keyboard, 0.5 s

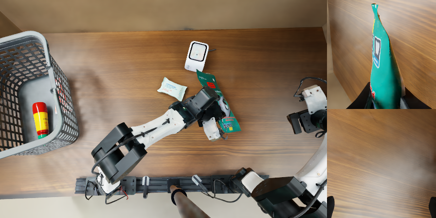R 487 678 205, 14 87 47, 90 -31 31, 103. L 225 780 223, 76 64 8, -62 76 -20, 20. Camera 912, 0 95 31, 100 0 0

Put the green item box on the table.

L> d31 f33 w5 e4 x6
